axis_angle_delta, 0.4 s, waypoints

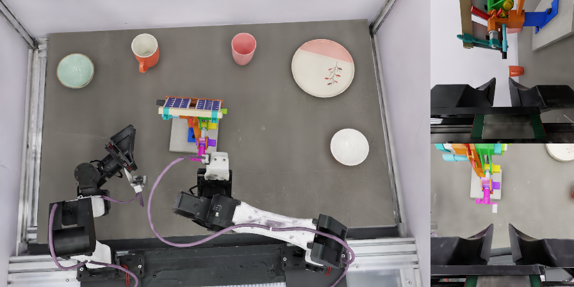R 218 -19 181, 76 -8 -64, -10 -100 1, 36. L 378 216 153, 64 -77 -2, -1 1 -100, 32. Camera -14 -11 1441, 26 -1 -97, -5 -100 0

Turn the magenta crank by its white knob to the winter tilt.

right position: 0.0 0.0 0.1; rotation: -0.49 0.75 -0.44 0.4; gripper: 3.6
left position: 0.0 0.0 -0.1; rotation: 0.23 0.75 0.62 0.4; gripper: 3.2
